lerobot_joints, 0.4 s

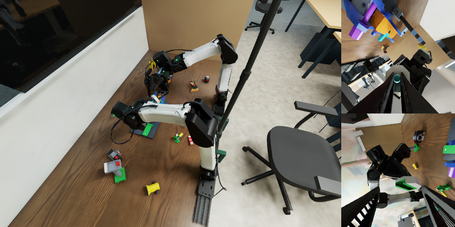R joints 16 97 70 -6 -68 65, 353 16 257, 4 98 -22, -14 -21 -97, 84. L joints -5 104 84 -53 71 -64, 360 57 233, 1 -94 -33, 72 -22 65, 12. Camera 117 508 782, 19 -59 -79, -95 -31 0
{"right_j1.pos": 15.9, "right_j2.pos": 97.0, "right_j3.pos": 69.6, "right_j4.pos": -6.3, "right_j5.pos": -68.4, "right_j6.pos": 65.3, "right_grip.pos": 87, "left_j1.pos": -5.4, "left_j2.pos": 104.5, "left_j3.pos": 84.4, "left_j4.pos": -52.8, "left_j5.pos": 70.7, "left_j6.pos": -64.2, "left_grip.pos": 13}

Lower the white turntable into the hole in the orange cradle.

{"right_j1.pos": 17.5, "right_j2.pos": 97.5, "right_j3.pos": 68.8, "right_j4.pos": -7.5, "right_j5.pos": -67.8, "right_j6.pos": 64.8, "right_grip.pos": 88, "left_j1.pos": -6.0, "left_j2.pos": 103.8, "left_j3.pos": 84.0, "left_j4.pos": -52.6, "left_j5.pos": 72.3, "left_j6.pos": -64.4, "left_grip.pos": 0}
